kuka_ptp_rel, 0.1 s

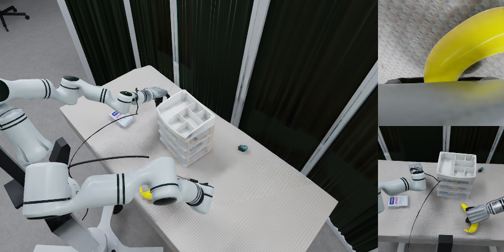R joints 57 -87 -17 -44 -148 77 -20, 325 -158 20, 31 -1 -95, -55 81 -19, 33, tips -17 93 117, -34 122 142, -33 83 87, -45 85 69, -60 79 59. L joints -66 -112 -59 -50 0 57 87, 578 171 55, 9 -25 -97, 94 34 0, 57, tips -10 88 127, 6 134 149, 14 81 85, 30 85 76, 47 83 69. Camera 79 -583 967, 43 48 -76, 75 -67 0

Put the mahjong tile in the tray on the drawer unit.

R: GRIP(0.0)
L: PTP_REL {A1 -0.26, A2 -0.63, A3 0.13, A4 1.54, A5 0.45, A6 -0.95, A7 -0.58}
L: GRIP(63.7)
